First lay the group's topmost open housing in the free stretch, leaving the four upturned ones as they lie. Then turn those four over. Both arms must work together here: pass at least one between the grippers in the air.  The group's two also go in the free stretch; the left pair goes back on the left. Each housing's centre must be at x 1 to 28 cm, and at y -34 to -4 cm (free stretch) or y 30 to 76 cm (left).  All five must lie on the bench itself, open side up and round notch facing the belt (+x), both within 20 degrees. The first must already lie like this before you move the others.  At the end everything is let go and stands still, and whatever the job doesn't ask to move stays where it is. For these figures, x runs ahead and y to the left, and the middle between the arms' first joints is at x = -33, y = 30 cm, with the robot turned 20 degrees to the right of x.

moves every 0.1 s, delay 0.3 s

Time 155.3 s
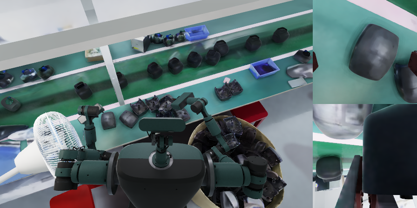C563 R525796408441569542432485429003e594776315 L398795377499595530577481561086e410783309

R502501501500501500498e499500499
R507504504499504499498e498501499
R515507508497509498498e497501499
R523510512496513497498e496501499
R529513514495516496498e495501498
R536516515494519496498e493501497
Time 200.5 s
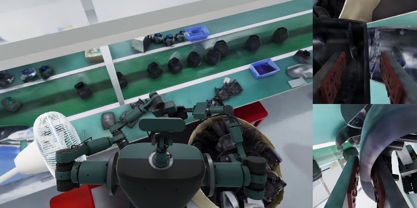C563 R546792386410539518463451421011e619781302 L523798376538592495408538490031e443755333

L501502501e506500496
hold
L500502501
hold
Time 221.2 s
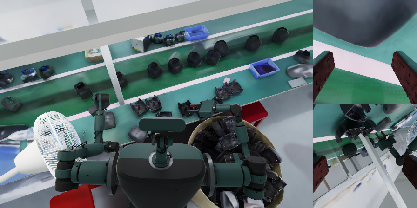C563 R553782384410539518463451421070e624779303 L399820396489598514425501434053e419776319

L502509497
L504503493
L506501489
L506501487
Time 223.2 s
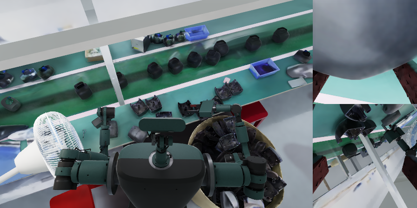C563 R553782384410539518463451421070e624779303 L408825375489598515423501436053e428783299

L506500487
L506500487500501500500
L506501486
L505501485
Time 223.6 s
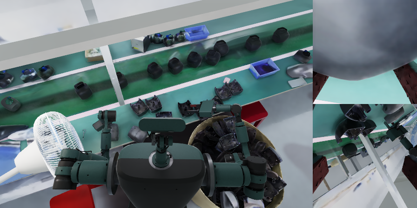C563 R553782384410539518463451421070e624779303 L410825370489598514422501437053e430784293

L505501486500501500500
L506501487
L506501487
L505500486499501500500
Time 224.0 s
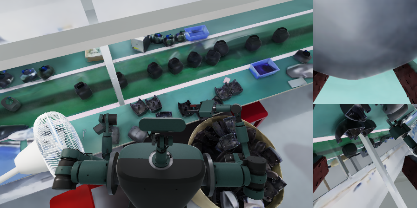C563 R553782384410539518463451421070e624779303 L412825364489598515422501438053e432785288

L505501486
L505501486
L505501486500501500500
L505500487
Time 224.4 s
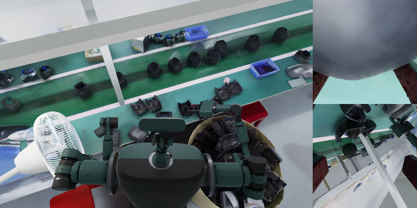C563 R553782384410539518463451421070e624779303 L414825359490598515421501439053e433785283

L501497495
L496495503
L497490504
L500486502
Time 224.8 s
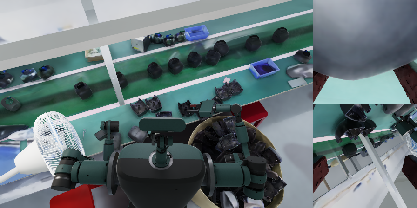C563 R553782384410539518463451421070e624779303 L416825354490598514420500440053e434785279

L500486500e495501508
L500486500e494502507
L500486500
L501487500
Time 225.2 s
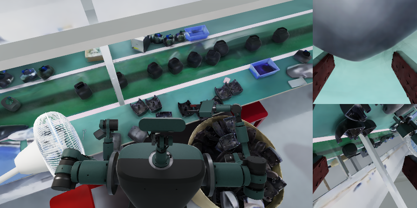C563 R553782384410539518463451421070e624779303 L415820355490598514420500440053e434785282

L502489504500501500513
L502490508500501500513
L502490510500500500505
L502495506
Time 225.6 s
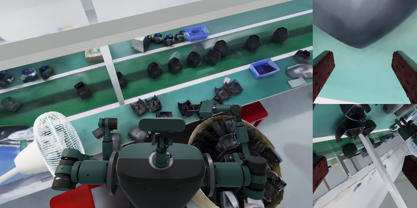C563 R553782384410539518463451421070e624779303 L415815355490598514420500440061e433785286

L501498502
Le495502500
Le495502499
hold
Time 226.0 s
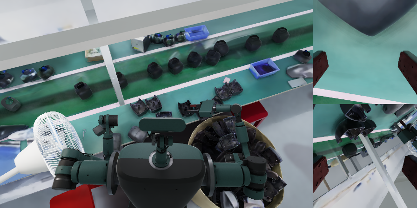C563 R553782384410539518463451421070e624779303 L416812358490598515420501440066e434784289

hold
hold
L499501499501500501500e499501497
L495502497501498504500e500502491
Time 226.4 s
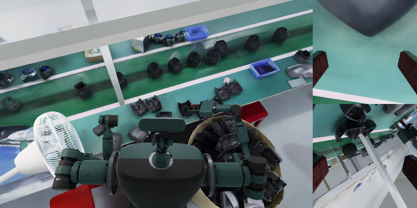C563 R553782384410539518463451421070e624779303 L416812358490598514420500440066e433785289

L491504493501497507500e501502485
L488504490503497511500e502503478
L486503487504497514500e502503471
L485500484505497515500e503502467
L486495483506498516500e504500464
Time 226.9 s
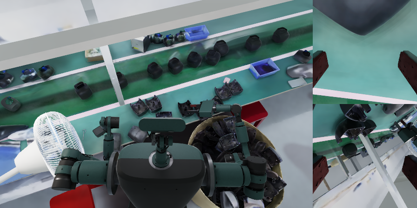C563 R553782384410539518463451421070e624779303 L413813356482597516422496438066e433785285

L487490483507499517500e504498462
L489485483508500517500e504496461
L492480484508500516500e505494462
L495477485508501515500e505492464
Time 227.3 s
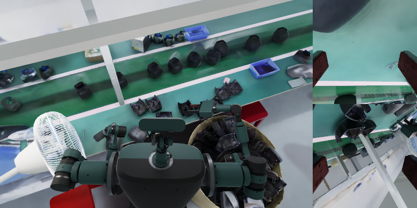C563 R553782384410539518463451421070e624779303 L406811350457587525427483434066e434785269

L498476487508502513500e504491466
L500477488507502511500e503491470
L501479490506502509500e503492475
L502483493505502507500e502493481
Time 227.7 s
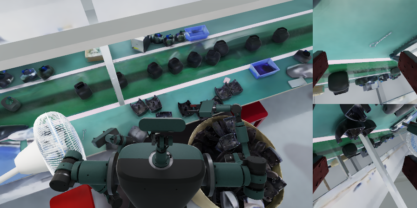C563 R553782384410539518463451421070e624779303 L404801344439571536431476432066e436783255

L501490496503501504500e501496489
L501497498e500498496
hold
hold
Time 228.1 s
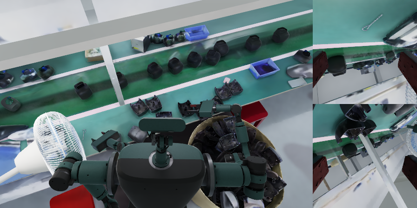C563 R553782384410539518463451421070e624779303 L404794341433562542432474431066e437780247

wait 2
L498499499499501503500e498500498
L492498496497504512500e491500490
L487496492495507523500e480499480
L489494490494512533500e471497472
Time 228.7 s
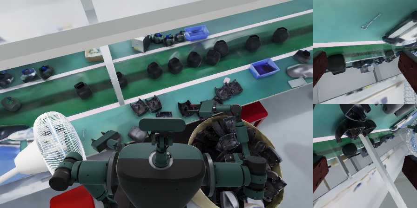C563 R553782384410539518463451421070e624779303 L404794341433561543432473431066e435780244

L497493491492519540500e464494465
L510498491490525543500e460489462
L525507489489530544500e457485462
L538520483488534542500e455482465
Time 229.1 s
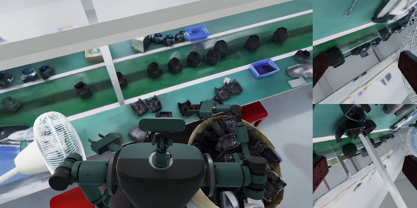C563 R553782384410539518463451421070e624779303 L400791338420530553442439446066e425778235

L545532474487536537500e456479468
L545540466486535532500e461478473
L539543461487531526500e467480479
L529537464489524518500e475484486
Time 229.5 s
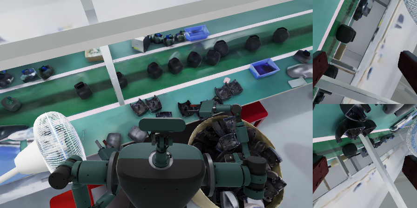C563 R553782384410539518463451421070e624779303 L412796332441499581469408476066e410773223

L516523476493514510500e485490492
L506508490498505504500e495497498
L501501498
hold
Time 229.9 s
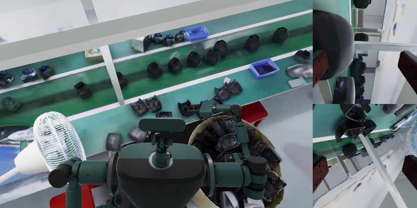C563 R553782384410539518463451421070e624779303 L426813316480501598498400500066e397766215

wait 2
L499505503
L499510507
L499512509
L498511509e490514516
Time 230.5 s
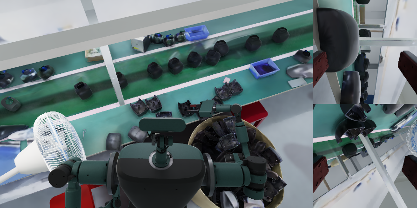C563 R553782384410539518463451421070e624779303 L427814316481500598499400500066e396766215

L498511509e488514518
L498511509
L499511508
L499510508
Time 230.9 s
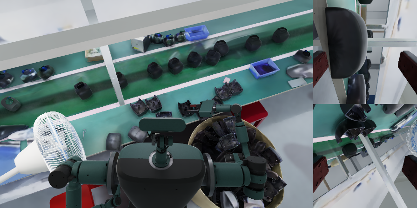C563 R553782384410539518463451421070e624779303 L426819320481500598499400500066e395770220

L498505511
L497501513e494506510
L497501514e493506510
L497500514
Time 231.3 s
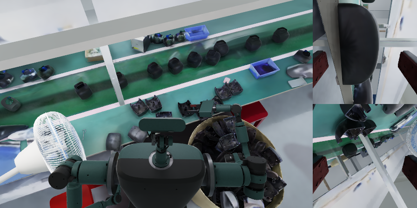C563 R553782384410539518463451421070e624779303 L426822323481500598499400500066e394773224

L497500511
L498500505500500500460
L500500501500500500460
L500500500500500500460
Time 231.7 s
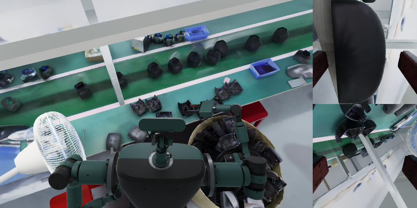C563 R553782384410539518463451421070e624779303 L425823329481500598499400500066e393775227

L500500500500500500460
L500500500500500500460
L500500500500500500460
L500494500
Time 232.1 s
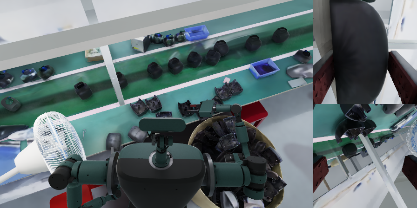C563 R553782384410539518463451421070e624779303 L424823329481500598499400500044e393775227

L500488500
L499486500
L500488499
L502490503
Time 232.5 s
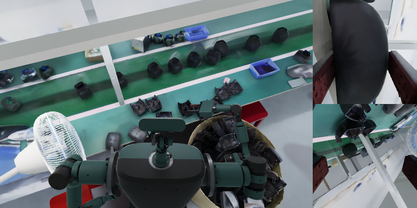C563 R553782384410539518463451421070e624779303 L424820330480500598499400500044e392775227

L504491507
L506490509
L506490509
L503494505
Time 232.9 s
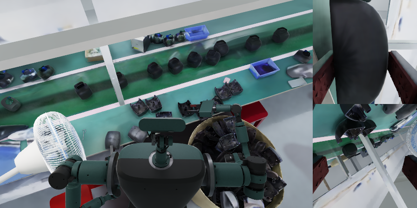C563 R553782384410539518463451421070e624779303 L425816331481500598499400500044e392773225

L503494505
L504491507
L505490508
L505490509
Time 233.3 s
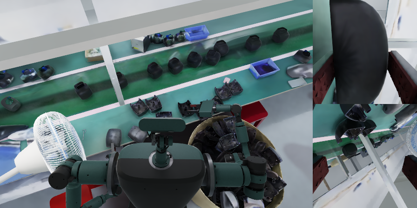C563 R553782384410539518463451421070e624779303 L427813333481500598499400500044e393774225

L503494506
L501498501505500478490
L500499500509500457490
L500499501510500452490
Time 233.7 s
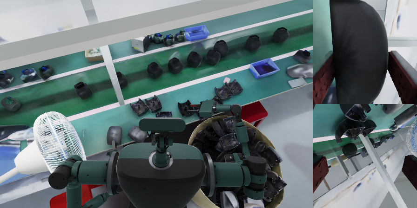C563 R553782384410539518463451421070e624779303 L429809337481500598499400500044e394774225

L500500500511500452490
L500500500511500452490
L500500501511500452490
L500500501511500452490
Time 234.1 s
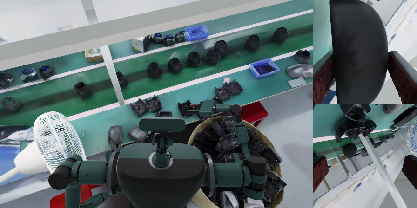C563 R553782384410539518463451421070e624779303 L429809336480500598434426487044e389776229

L500499501511500452490
L500499500511500452490
L500499500511500452490
L500500500510500452490
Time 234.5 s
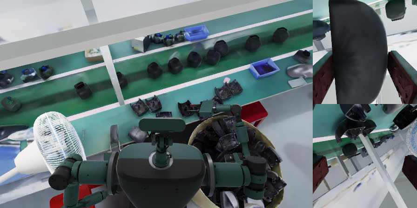C563 R553782384410539518463451421070e624779303 L429809337480500598402493480044e385778235

L500500501510500452490
L500500501506500474490
L500499500502500495490e502499496
Le503498494
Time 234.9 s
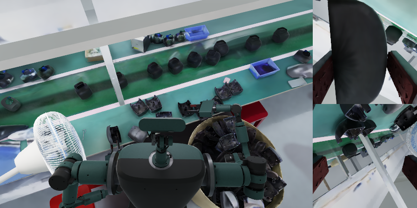C563 R553782384410539518463451421070e624779303 L429809336480501598419556483044e383780238

hold
hold
hold
L500500500500500499490e500500500
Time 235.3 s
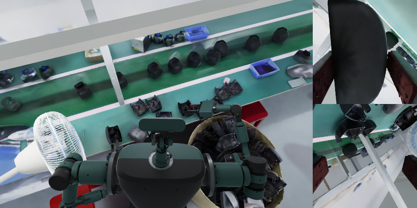C563 R553782384410539518463451421070e624779303 L429809337480500598428567485044e382780239

L500502499501500495490e501500499
L500503499502500491490e502500498
L500504498502499487490e503500497
L500506497502499484490e505500496
L500507497503499481490e505499496
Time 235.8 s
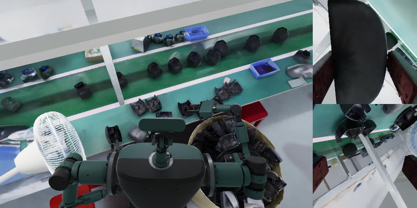C563 R553782384410539518463451421070e624779303 L429809337480500598432572486044e383780239

L501508496504499480490e506500496
L501508496504498479490e506500496
L500507496504498479490e506499496
L500507496503499479490e505499495
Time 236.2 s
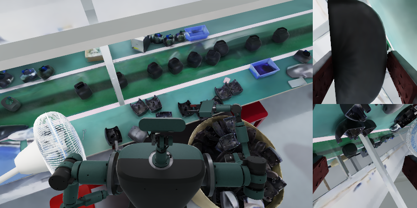C563 R553782384410539518463451421070e624779303 L429812335479502598456589489044e385779237

L500507496503499481490e505499495
L500507496503498483490e506499497
L500505497503498486490e505500498
L501504497502499490490e504500498
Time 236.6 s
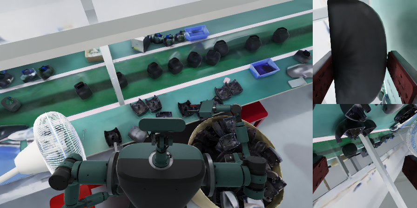C563 R553782384410539518463451421070e624779303 L429815334477504597487599493044e387779235

L501502498501500494490e502500498
Le501500499
hold
hold
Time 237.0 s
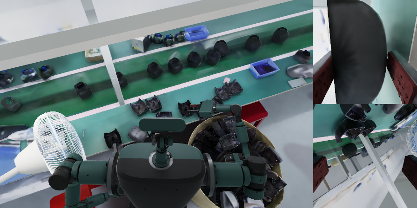C563 R553782384410539518463451421070e624779303 L429817332476505597502600495044e388779234

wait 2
L500506500
L500512500
L500510501
L499504501500499500519
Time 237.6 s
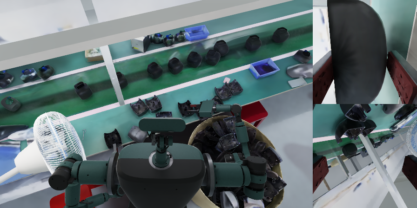C563 R553782384410539518463451421070e624779303 L429817332477505597503600495044e389779234

L499501500500499500519
L500500500500500500515
hold
hold
